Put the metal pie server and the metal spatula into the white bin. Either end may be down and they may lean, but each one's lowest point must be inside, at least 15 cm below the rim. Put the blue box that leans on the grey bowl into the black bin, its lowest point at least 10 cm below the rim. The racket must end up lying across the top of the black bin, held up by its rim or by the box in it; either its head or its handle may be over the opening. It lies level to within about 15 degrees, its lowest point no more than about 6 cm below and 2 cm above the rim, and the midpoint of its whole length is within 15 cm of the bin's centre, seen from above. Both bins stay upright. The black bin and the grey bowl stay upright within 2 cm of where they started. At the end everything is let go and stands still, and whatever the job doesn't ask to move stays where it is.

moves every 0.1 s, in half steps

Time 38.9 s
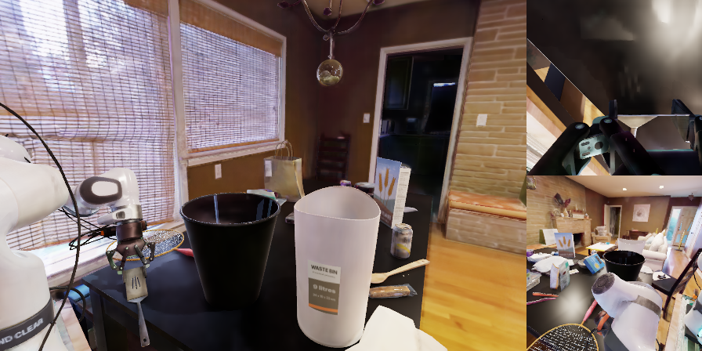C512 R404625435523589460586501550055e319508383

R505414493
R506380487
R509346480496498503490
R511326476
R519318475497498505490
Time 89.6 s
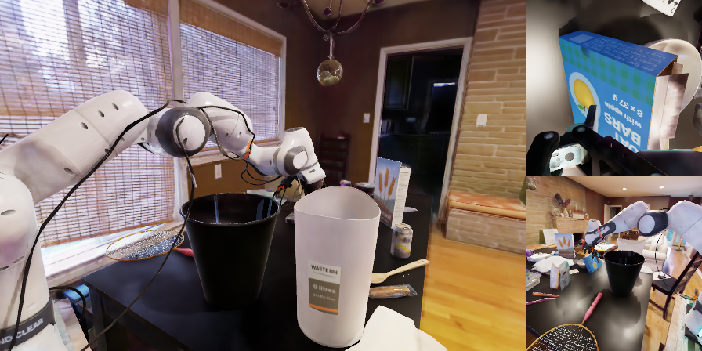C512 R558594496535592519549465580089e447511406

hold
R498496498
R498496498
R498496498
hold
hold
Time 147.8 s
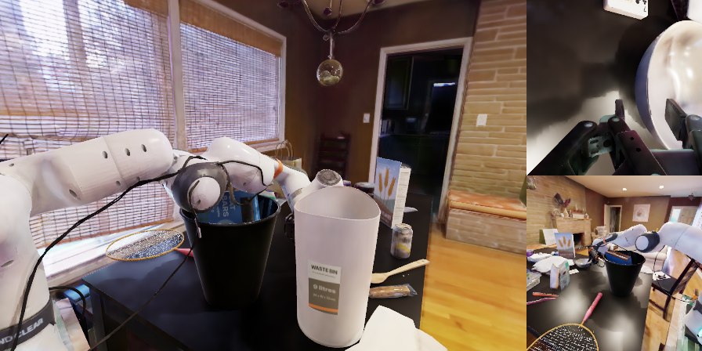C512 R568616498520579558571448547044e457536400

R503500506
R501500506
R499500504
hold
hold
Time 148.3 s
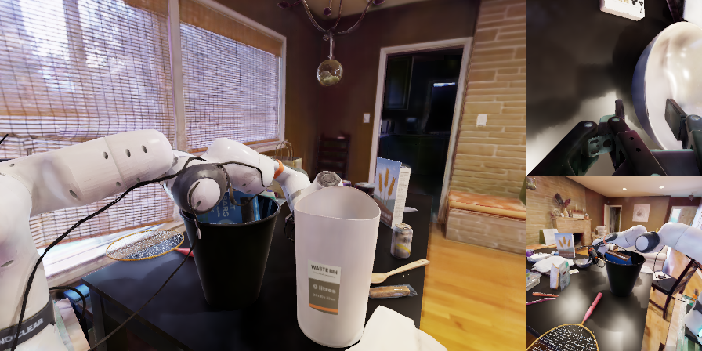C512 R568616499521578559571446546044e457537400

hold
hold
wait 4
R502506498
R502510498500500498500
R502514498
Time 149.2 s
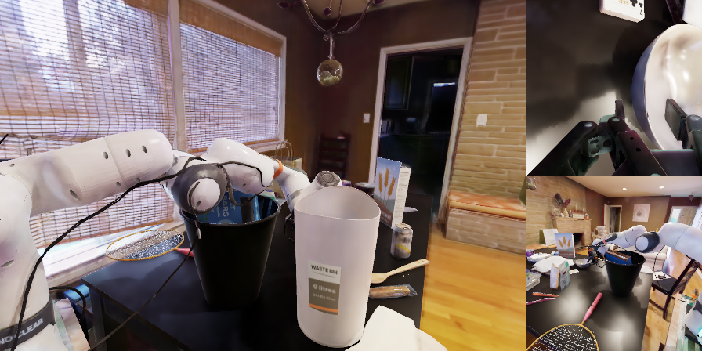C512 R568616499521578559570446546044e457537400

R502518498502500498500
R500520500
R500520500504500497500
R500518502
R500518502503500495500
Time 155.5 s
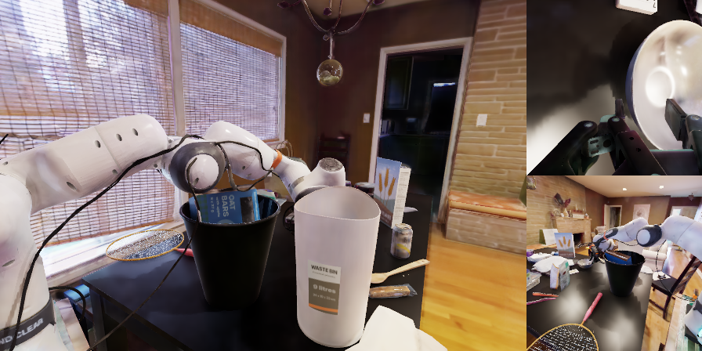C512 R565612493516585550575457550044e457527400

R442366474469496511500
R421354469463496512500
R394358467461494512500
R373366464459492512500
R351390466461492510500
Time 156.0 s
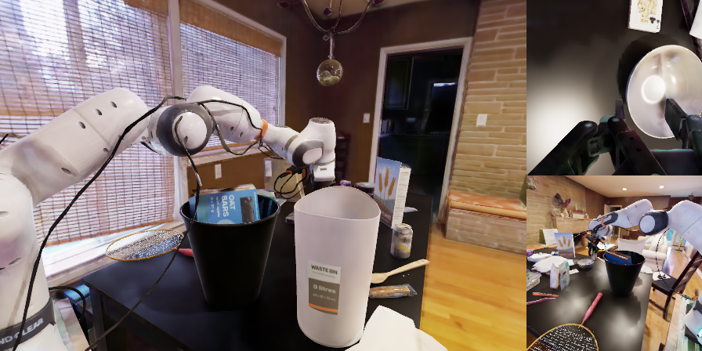C512 R554586492511594532573471562044e449508402

R335408464463492510500
R319440466465490507500
R307460466468488505500
R301488467472488504514
R297506468474488502514
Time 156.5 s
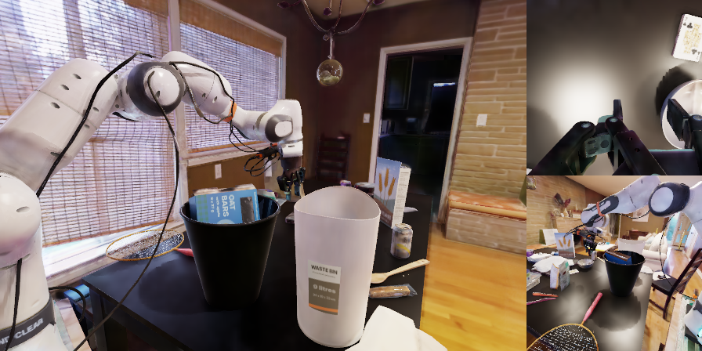C512 R525577493508599513568485572052e433489404

R301522469478488499511
R308534472481486497500
R314542473483486494500
R318546471485486494500
R323550468487484492500
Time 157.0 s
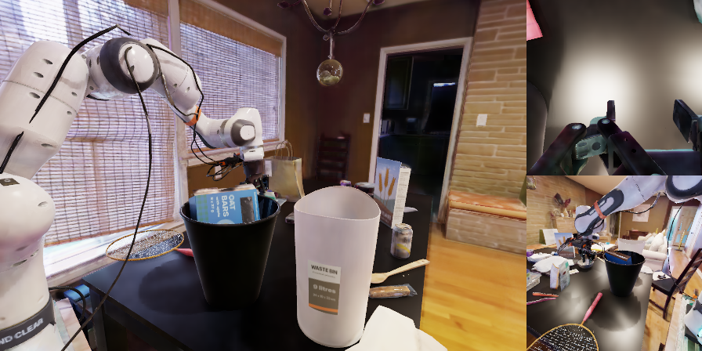C512 R495584494509600501562494578058e420479403

R327552465486484490500
R331554463488484490500
R332556460488484490500
R334558460491484491500
R337558462493484491500
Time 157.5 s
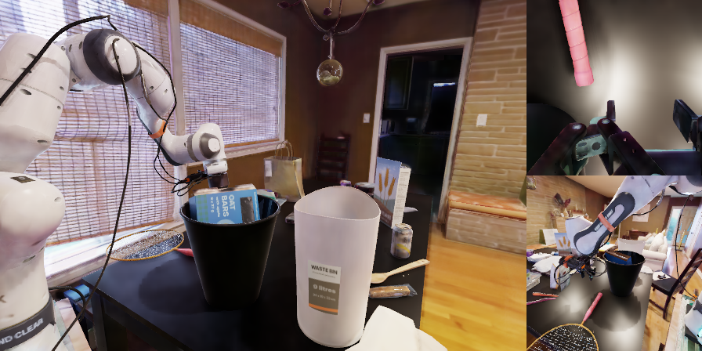C512 R462599491516598491552499585058e408474403

R349554464495484493500
R360548466497486492500
R384538469497488494500
R405528472499490494500
R432516478499492496500
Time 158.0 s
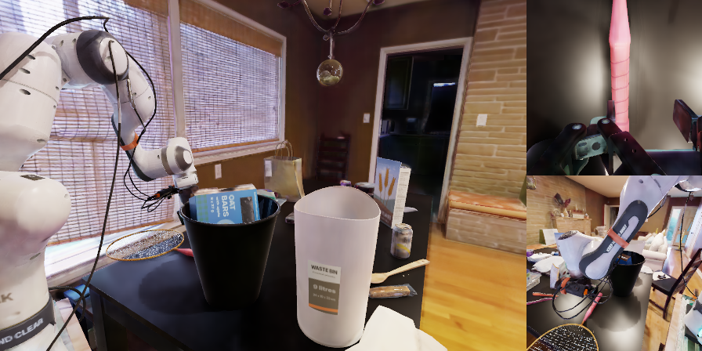C512 R440610487522597487545501589058e400474405

R451508481
R470498486
R482494489
R490490489
R491490491
R491490491
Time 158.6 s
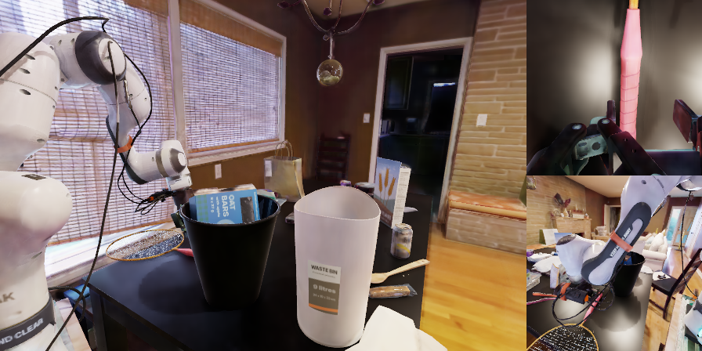C512 R436611487523596487544502590058e399474405

R491490491
R490490489
R493492491
R495494493
R499496496
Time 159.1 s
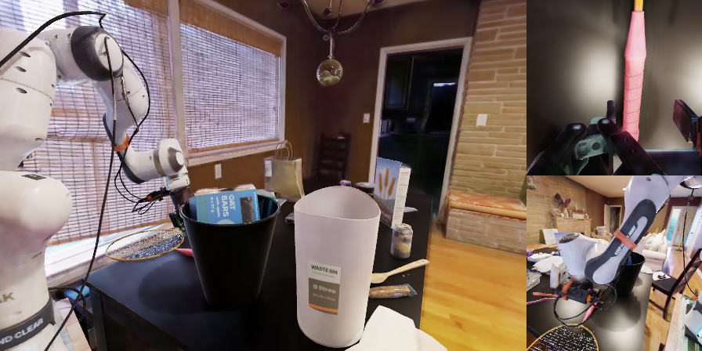C512 R434610485523597488543500590058e398472403

R502500500
R502502502
R503504504
R501504504
R501504504
R501504504
R501504504
R503504504
R503504504
R503504504
R503504504
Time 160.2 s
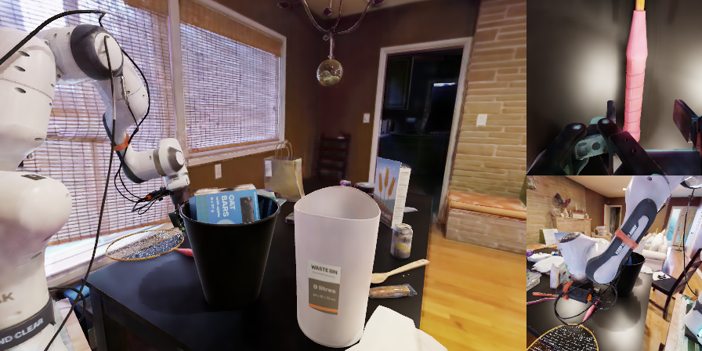C512 R434610485523597489544500590058e399472402

R503502504
R503502504
R503500504
hold
hold
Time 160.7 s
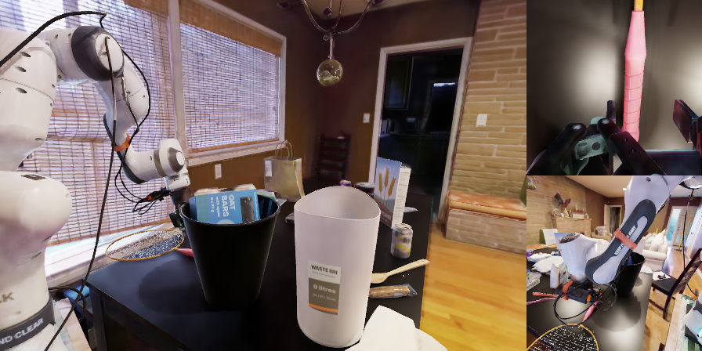C512 R435610485523597489544500590058e399472403

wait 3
R500518498
R498538498
R498558498
R498574500
R500572500
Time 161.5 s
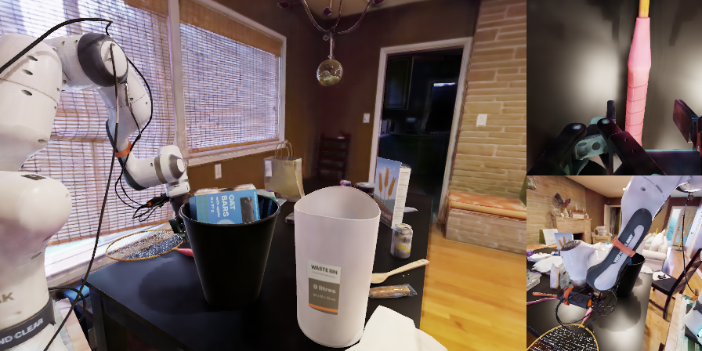C512 R434618485523597488543501590058e399475406

R502566502
R505558503
R505552505
R505540505
R505532505
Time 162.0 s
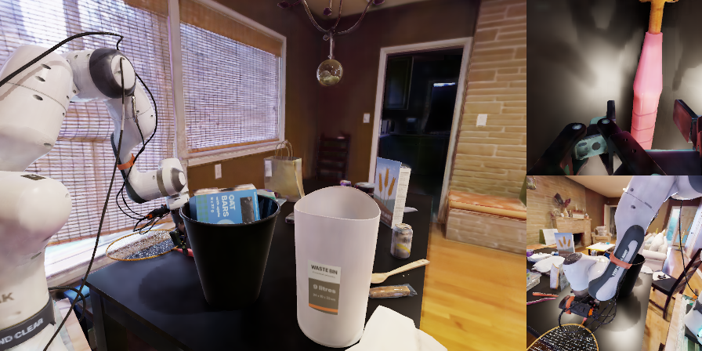C512 R434628485522597488543501590058e400480412

R505518503
R507508503
R507502503
R507500503
R504500501502502498460
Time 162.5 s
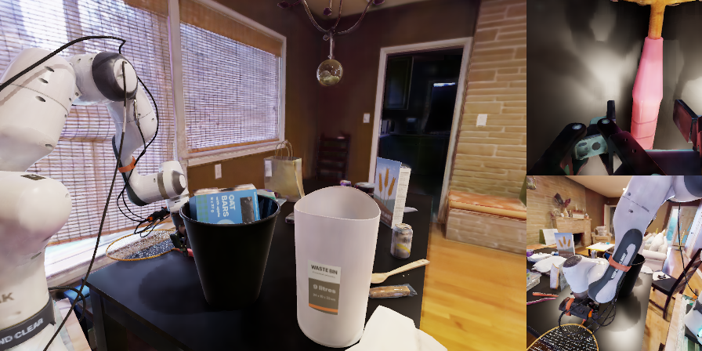C512 R434630485522597488543501590056e400482413

R504500501502502498460
R504500499502502498460
R504500499502500498460
R504500499500500498464
R502500498500500498474
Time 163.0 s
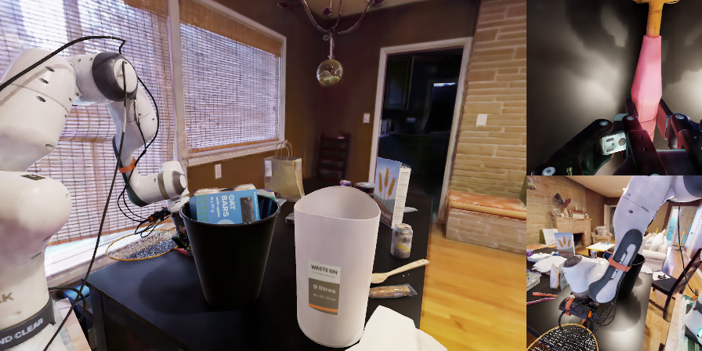C512 R434630485523597489543500590024e400482413

R500500498500500500477
R500500498500500500477
R500482500500500500477
R500464502
R503430510
R502398516
R507352519
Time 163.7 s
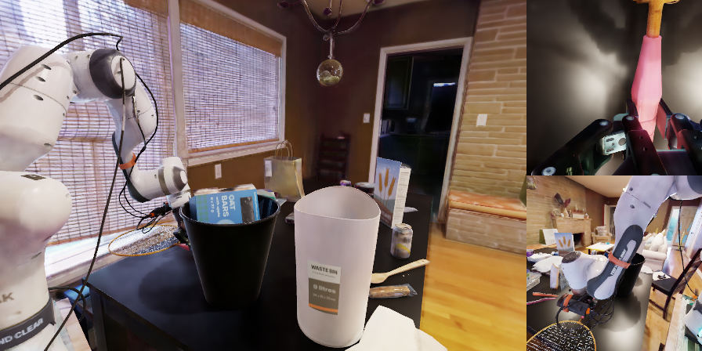C512 R436624488524597490544498590024e400480411

R507320521
R507298519495500505490
R505292518495500507490
R505294509494500511490
R509298503494500511490
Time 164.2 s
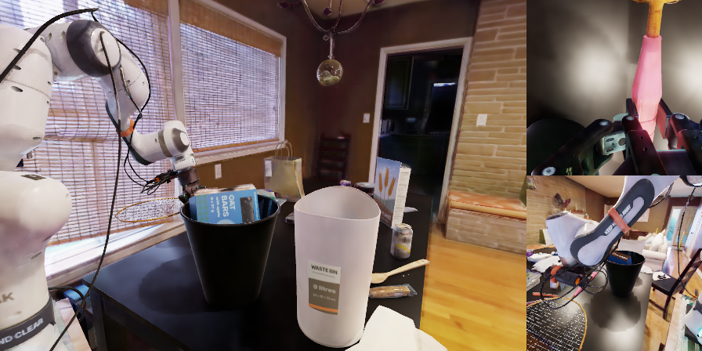C512 R441590494527596490546497589024e399470399

R518306485494502513490
R526310472494502513490
R536324444496506513490
R545336421496508515490
R550362389496510515490
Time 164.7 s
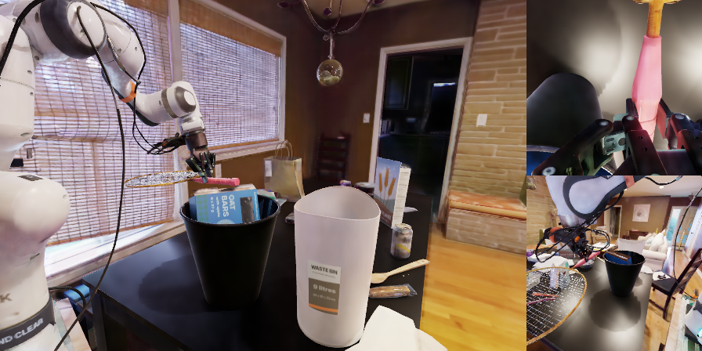C512 R452558489526596488551497586024e399463386

R555382366496512517490
R556410348498514516490
R552432335499516518490
R547456325501518518490
R542470324503518520490
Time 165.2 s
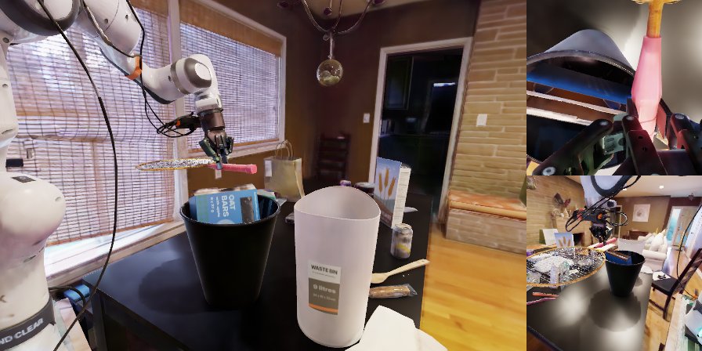C512 R468544467522596484561499579024e400458372

R539484324505520519490
R535494327507522521490
R533504329509524521490
R534510335511524521490
R535516341515522520490
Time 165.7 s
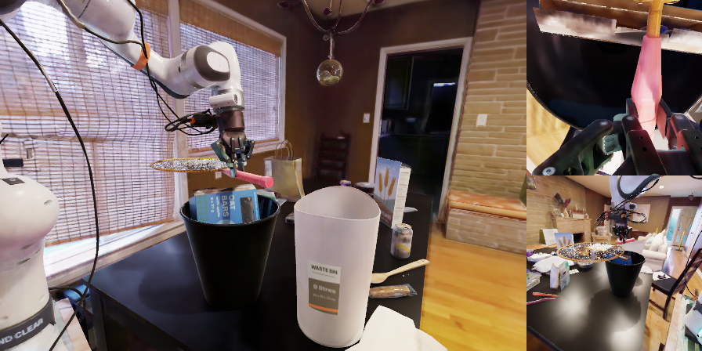C512 R485544432512598482577503564024e398456356

R538520349517522518490
R538520363518518515490
R536520377518516513490
R528518403516512512490
R521514422516508510490
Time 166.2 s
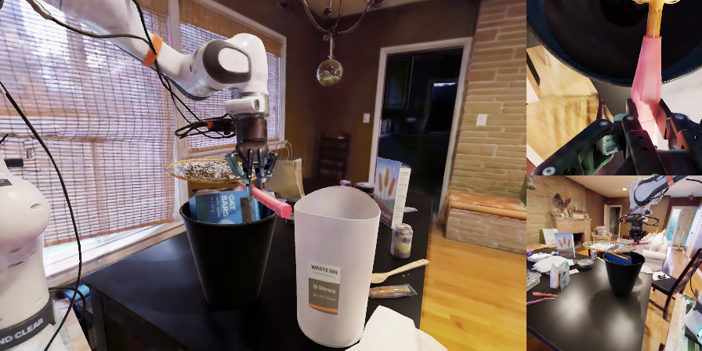C512 R496548404504599485586505551024e396456348

R511508452513504508490
R502504471513500506490
R493498491511496506490
R486496504511494506490
R483494511511494504490
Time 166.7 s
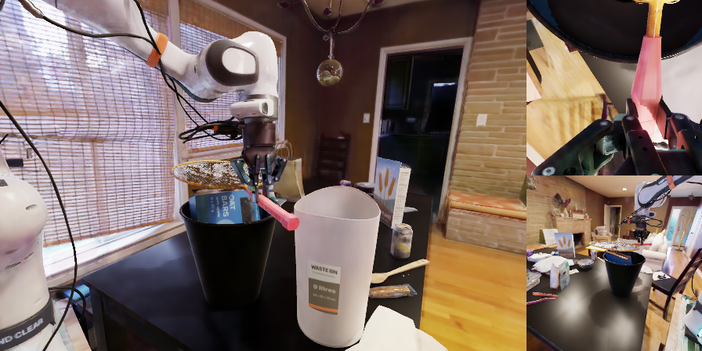C512 R499550397502599487587505548023e397456347

R484494513511494504490
R484494513511494504490
R483494511511494504490
R487494508509496505490
R490494503505496503490
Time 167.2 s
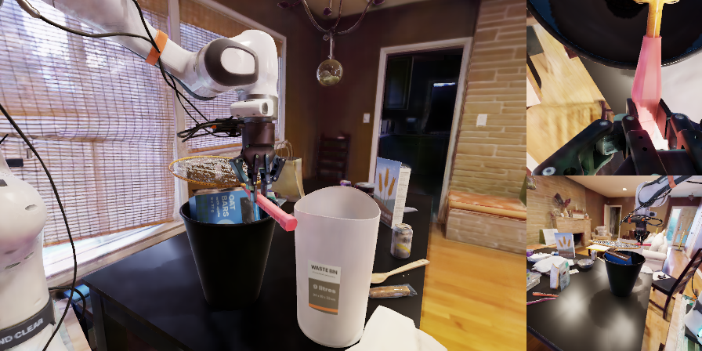C512 R498550398500600491587505550023e396456346

R492496501
R494498501
R496500501
hold
hold
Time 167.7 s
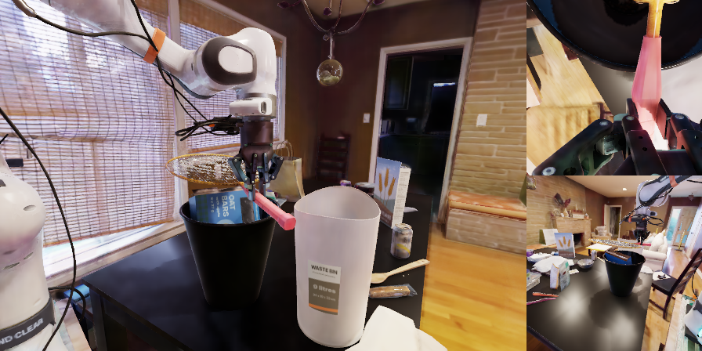C512 R497549399500600491586504551023e395456346

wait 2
R500524498
R500546500
R502562500
R507568503
R509560505
R511548504
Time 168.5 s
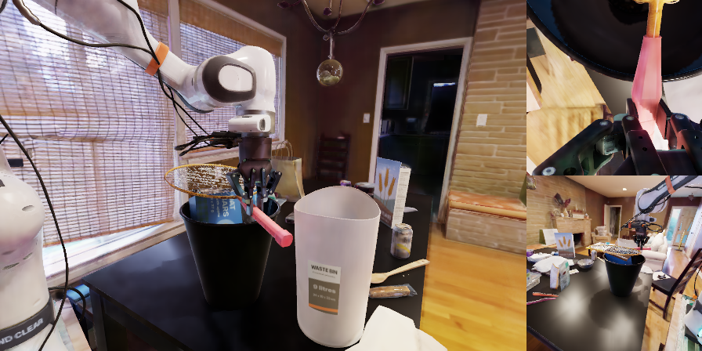C512 R496558398499599490586506551023e397456347

R511530504
R513518504
R513510504
R511506504
R511506504503502495537
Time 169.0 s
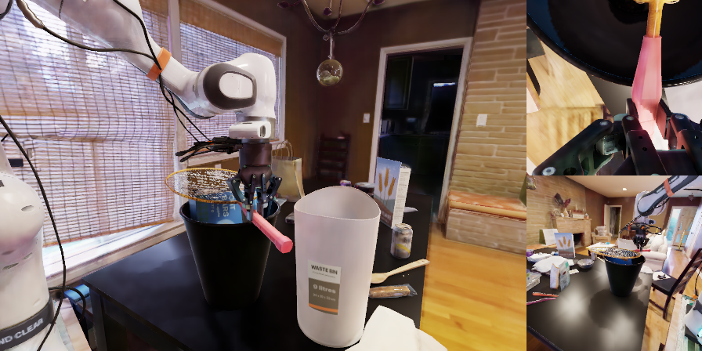C512 R496561398499600490586506551024e397456349

R511508504503502495537
R509508503502502498536
R504506499500502500527
R502504500500502500518
R502504500500500500510
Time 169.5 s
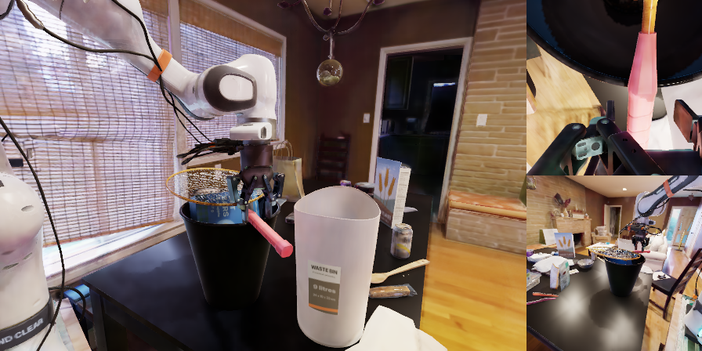C512 R497562399500600491586504551060e398456349

hold
hold
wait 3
R500476502
R500452500
R503418495
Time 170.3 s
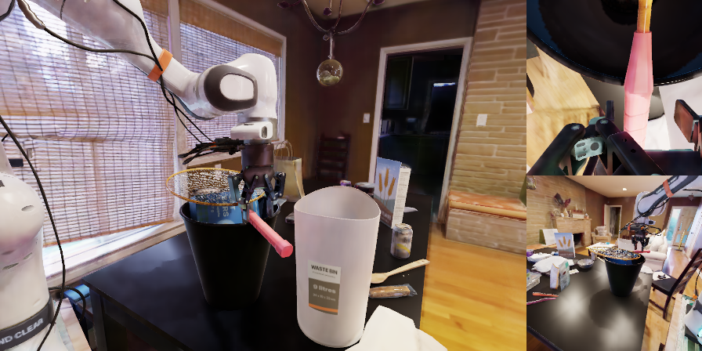C512 R498560399501600492586504551060e398456348

R500388488
R501366478
R503354469
R503366465
R505382463
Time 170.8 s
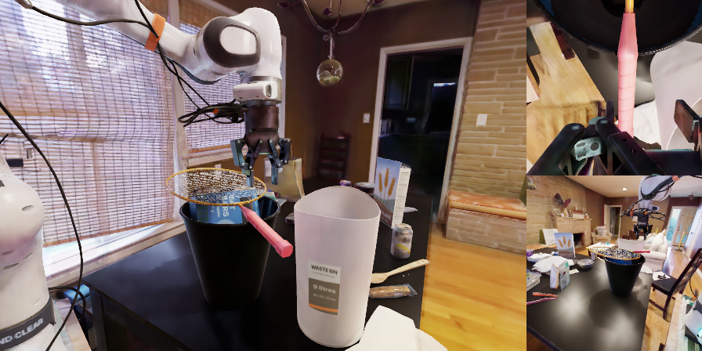C512 R501539396502600493587502550060e395456344

R503412465494498503500
R500436470494498503500
R496460476495498505500
R493476481495498505500
R492484485495498505500
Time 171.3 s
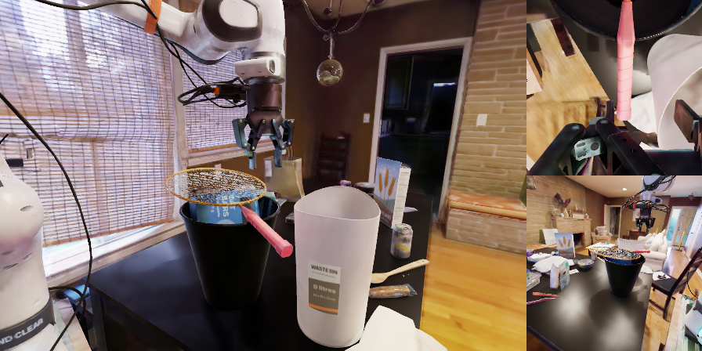C512 R502531394502600494586502550060e394456343

R492486485495498505500
R492488487495498505500
R492488487495498505500
R494488489
R497492494
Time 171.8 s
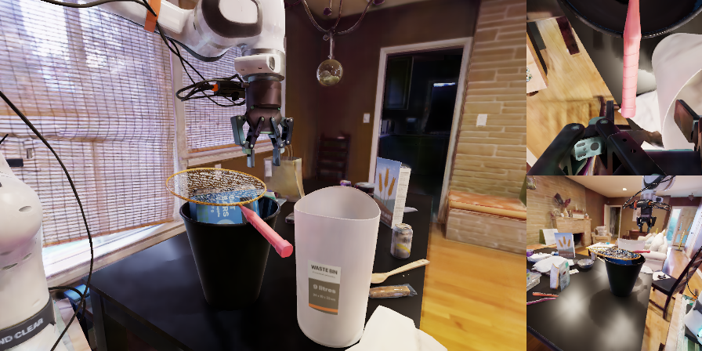C512 R501529392500600492586504551060e393456344

R500496498
hold
hold
hold
hold
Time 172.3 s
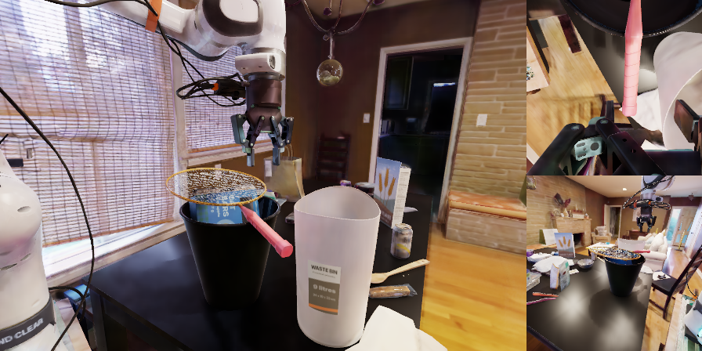C512 R501529392500600491586505551060e394456344

hold
hold
hold
hold
hold
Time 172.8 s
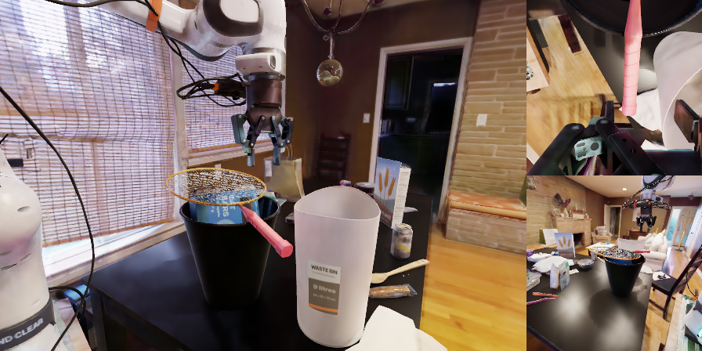C512 R501529392500600491586505551060e394456345

hold
hold
hold
hold
hold
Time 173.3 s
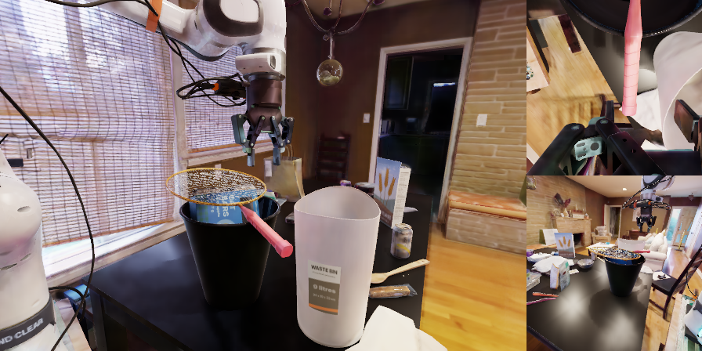C512 R501529392500600491586505551060e394456345

hold
hold
hold
hold
hold
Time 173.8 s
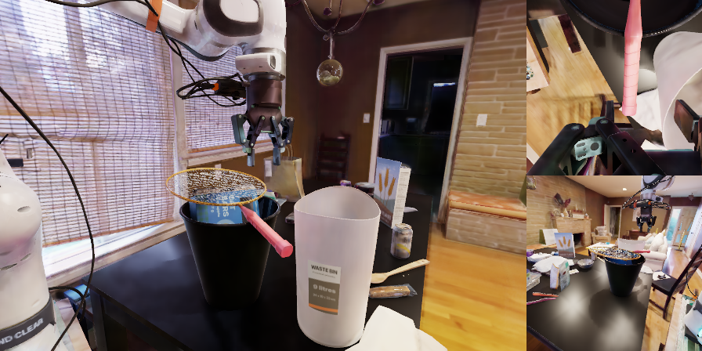C512 R501529392500600491586505551060e394456345

done
